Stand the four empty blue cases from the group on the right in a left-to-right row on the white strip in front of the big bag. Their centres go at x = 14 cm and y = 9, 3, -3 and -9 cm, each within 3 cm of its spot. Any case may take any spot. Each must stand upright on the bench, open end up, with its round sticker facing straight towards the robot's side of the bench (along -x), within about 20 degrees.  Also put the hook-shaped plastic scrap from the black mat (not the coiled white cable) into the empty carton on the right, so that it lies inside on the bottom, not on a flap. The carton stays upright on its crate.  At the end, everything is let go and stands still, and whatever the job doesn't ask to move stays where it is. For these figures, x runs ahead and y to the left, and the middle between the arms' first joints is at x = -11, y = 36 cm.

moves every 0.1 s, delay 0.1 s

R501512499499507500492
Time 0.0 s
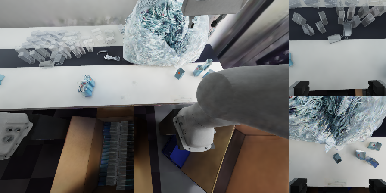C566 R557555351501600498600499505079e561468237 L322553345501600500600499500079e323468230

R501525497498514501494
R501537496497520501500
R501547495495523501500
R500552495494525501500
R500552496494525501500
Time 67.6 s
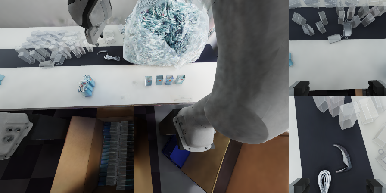C566 R421604402483599503519500598073e515509330 L322553345501600500600499500079e323468230

R489529507
R490529506
R490528506
R491528506
R491528506500498499500
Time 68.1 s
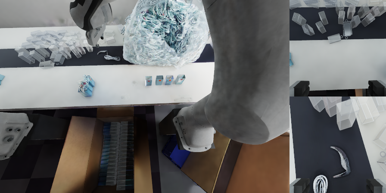C566 R419607404483598503519500598073e514514331 L322553345501600500600499500079e323468230

R492525504
R493523503
R493520502
R493519502
R494519501
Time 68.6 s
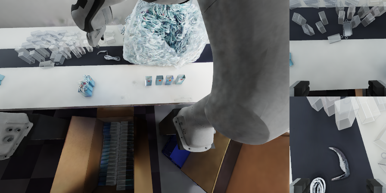C566 R419609405482598503519500598073e513516332 L322553345501600500600499500079e323468230

R494519501
R494518501
R495512503
R497505504
R499498504
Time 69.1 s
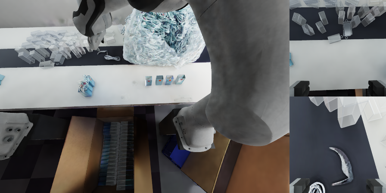C566 R417615404484599503517500599073e511520332 L322553345501600500600499500079e323468230

R500495503
R501494501
R501497499
R502499497
R502499497
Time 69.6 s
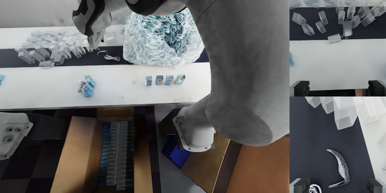C566 R417614406484599503517500598073e510522332 L322553345501600500600499500079e323468230

R502499497
R502499497
R502499497
R502499497
R502499497
R502499497
R501498498
R501498498
R501498499
R501498499
hold
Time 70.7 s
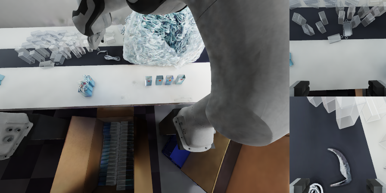C566 R417614405484599503517500598073e511521332 L322553345501600500600499500079e323468230

hold
hold
hold
hold
hold
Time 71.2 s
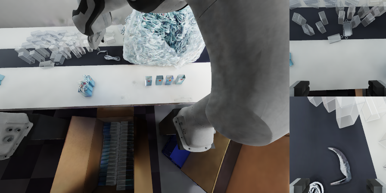C566 R418614405484599503517500598073e511520332 L322553345501600500600499500079e323468230

R498501501
R498503501
R497507501500499500500
R497509501
R496511501500497500500
R495514502500497500500
R495515502
R494516503500497501500
R493516504501497501500
R492515505
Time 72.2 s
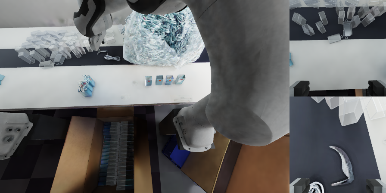C566 R418616404484599502515501599073e511521332 L322553345501600500600499500079e323468230

R492516506501498501500
R491516507501497501500
R491515507
R490515508
R490516508501498501500
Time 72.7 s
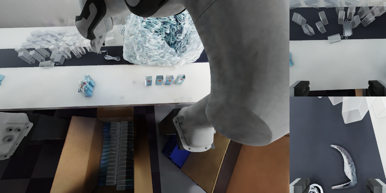C566 R418620403484599501512501599073e510523333 L322553345501600500600499500079e323468230

R491516509
R491516508
R491517508
R491516508
R491516508
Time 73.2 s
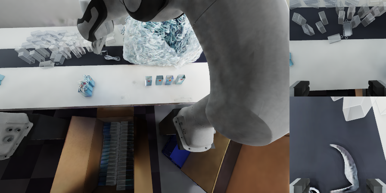C566 R418623403484599500511502599073e510526333 L322553345501600500600499500079e323468230

R491516508
R491514507
R490514507
R490514507
R491514507
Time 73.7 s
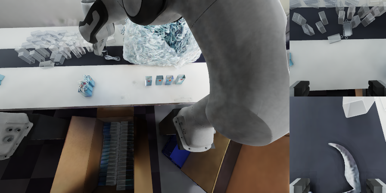C566 R418626403484599500511502599073e510528333 L322553345501600500600499500079e323468230

R491514507502498501500
R492513507502498501500
R491513507
R491511507
R491509507
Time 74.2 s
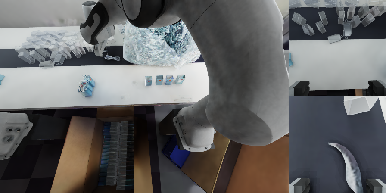C566 R417628403484599499510502599073e509530334 L322553345501600500600499500079e323468230

R492508507502500500495
R492508507503500500495
R492508506502500500495
R492508506502500500494
R493506507503500500495
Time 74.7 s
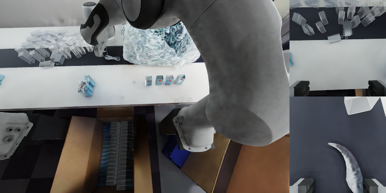C566 R417629403483599499510503600063e509531334 L322553345501600500600499500079e323468230

R494501510503500501494
R495499508502500501494
R495499508502500501494
R496498507502500501494
R498496503502500500494
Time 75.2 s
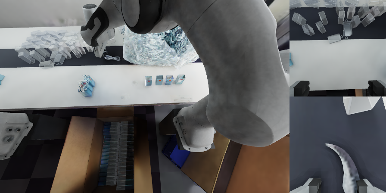C566 R416630404483599500510502600043e508534333 L322553345501600500600499500079e323468230

R499496503502500500494
R500496502501500500494
R500496502501500500494
R501496503501500500495
R501496503501500500495
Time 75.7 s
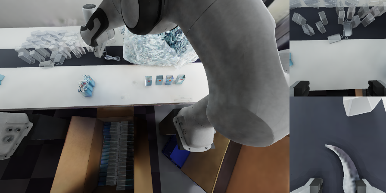C566 R415630404483599500510501600040e508534333 L322553345501600500600499500079e323468230

R501496503501500500507
R501496503
R501496503
R501496503
R501496502
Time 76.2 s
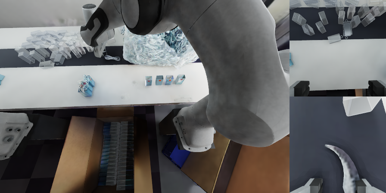C566 R415630404483599501510501600040e508534333 L322553345501600500600499500079e323468230

R501496501
R501497500
R501497500e500501500
R501497500e500501500
R501498499
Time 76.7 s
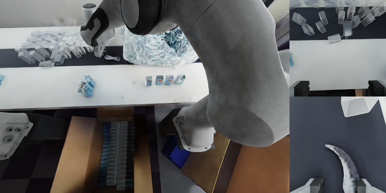C566 R415630405483599501509500600040e508534333 L322553345501600500600499500079e323468230

R501498499
R501498499
R501498499
R501498499
R501498499
R501499498
R501500498
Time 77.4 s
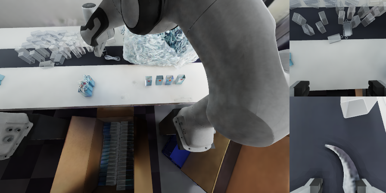C566 R415629405483598502509500600040e508534333 L322553345501600500600499500079e323468230

R501500498
R502500498
R502500498
R502501498e499502500
R501501498e499502499
R501500498
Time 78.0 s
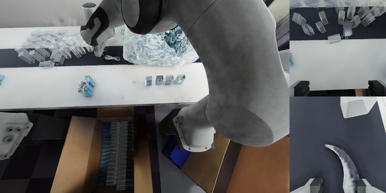C566 R415630405483598501509500600040e508534333 L322553345501600500600499500079e323468230

hold
hold
hold
hold
hold
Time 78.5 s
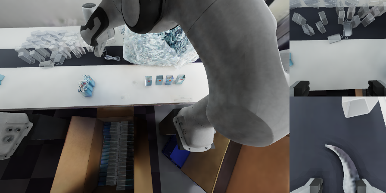C566 R416629405483599501509500600040e508533333 L322553345501600500600499500079e323468230

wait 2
R501481500
R501461499
R504442495
R506430490
R513430477498503500500
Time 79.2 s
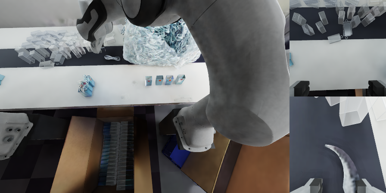C566 R415619405483598502510499600040e510526333 L322553345501600500600499500079e323468230

R520435466496507500500
R525452457494511501500
R528466453492513501500
R527476455492513502500
R526483456493514502500
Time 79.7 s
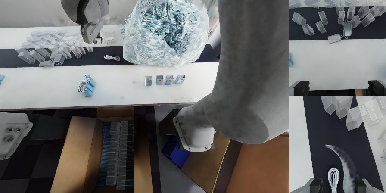C566 R421598394485599499520504598040e517503327 L322553345501600500600499500079e323468230

R525485457494514503500
R523486458494514503500
R524485459494515503500
R526484460494515502500
R527484462495515502500
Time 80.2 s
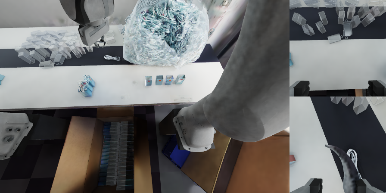C566 R431593378485599494537512592040e524488320 L322553345501600500600499500079e323468230

R530484465495515502500
R532484468495515502500
R532484471495515502500
R535485475496515502500
R536486478497515502500
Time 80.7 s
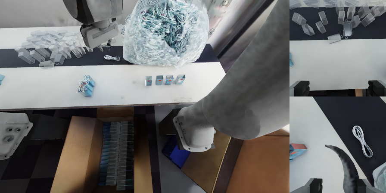C566 R445590365486598488554517582040e531477310 L322553345501600500600499500079e323468230

R536486480497515502500
R537487483498515501500
R538488486499514500500
R538488489500514500500
R538489492500514500500
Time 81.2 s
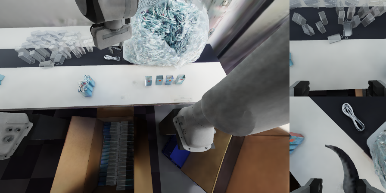C566 R462587357488598485568519570040e539469299 L322553345501600500600499500079e323468230

R539489495501515500500
R539490497501515500500
R539490499502514500500
R539490500502514499500
R538490500503514499500
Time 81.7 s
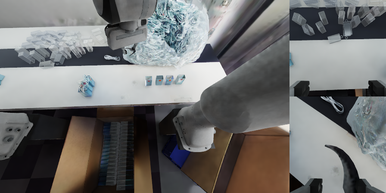C566 R480587354491599486581516557040e545465289 L322553345501600500600499500079e323468230

R538489500503514499500
R539489500503514499500
R538489501503514499500
R538489501503514499500
R539489502503514498500
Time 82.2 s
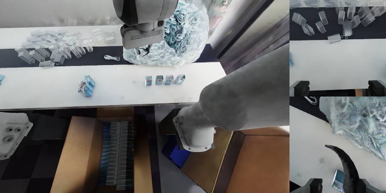C566 R498586352494599488590510541040e550462280 L322553345501600500600499500079e323468230

R538489502503513498500
R539489502503513498500
R540489503503512497500
R541489504503512497500
R542489504503512497500
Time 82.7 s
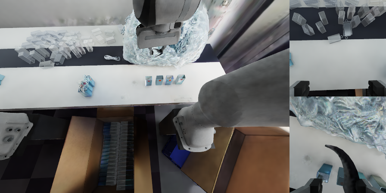C566 R516586350497599489597506524040e553461271 L322553345501600500600499500079e323468230

R542489505503512497500
R541489505503512497500
R542490506503512497500
R542490506503512497500
R542490506503512497500
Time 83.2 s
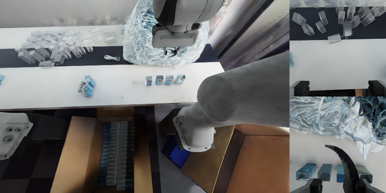C566 R534586349500599489600501506040e556461265 L322553345501600500600499500079e323468230

R542490507503512497500
R543490507503512497500
R543490508503512497500
R544490508503512497500
R544490508503512497500
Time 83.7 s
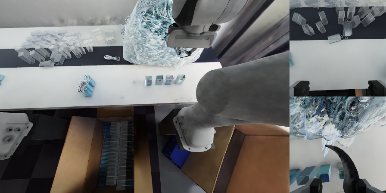C566 R552586348502599489599497488040e556462261 L322553345501600500600499500079e323468230

R544490508503512497500
R544490509502512498500
R545491509502512497500
R545491510502512497500
R546492511502512497500
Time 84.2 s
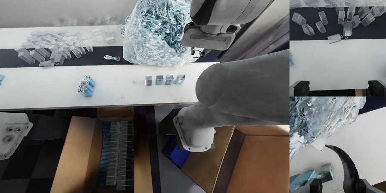C566 R570586346503599488596493471040e556462260 L322553345501600500600499500079e323468230

R547492512502512497500
R548493513501512497500
R549494514501512497500
R550495515501512497500
R551496516500512497500
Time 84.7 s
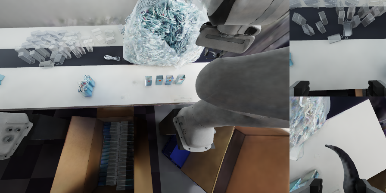C566 R586586343505599488589490455040e556462261 L322553345501600500600499500079e323468230

R552499514500512497500
R553501513499513497500
R554502511499513497500
R554503509499512496500
R555504506499512496500
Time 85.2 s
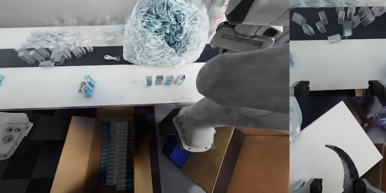C566 R603585340506599486579487440040e557461264 L322553345501600500600499500079e323468230

R555504505499512496500
R555505501500512496500
R555505499500512496500
R554505497500512496500
R553506494499512495500
